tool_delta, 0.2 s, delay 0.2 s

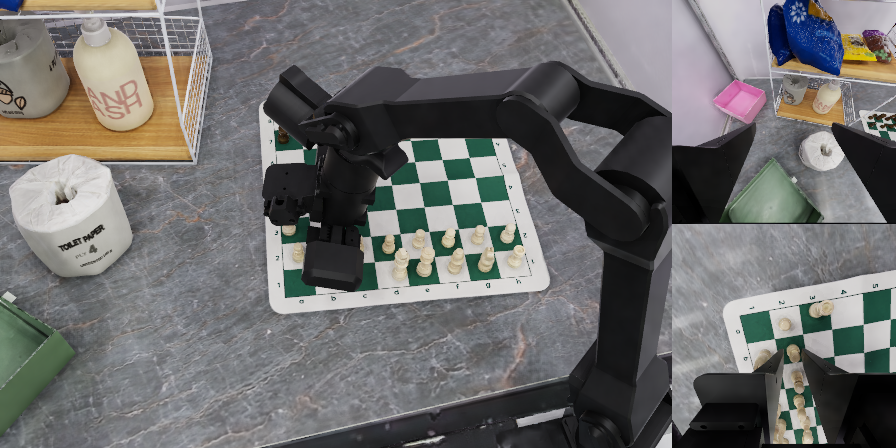R -5 685 421, -17 99 2, 8 0 100, 21. L -397 419 404, -17 64 75, 98 0 21, 86. Camera 712, 0 84 55, 100 -1 0

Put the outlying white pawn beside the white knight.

R516505467500500500505 L500500500500500500500
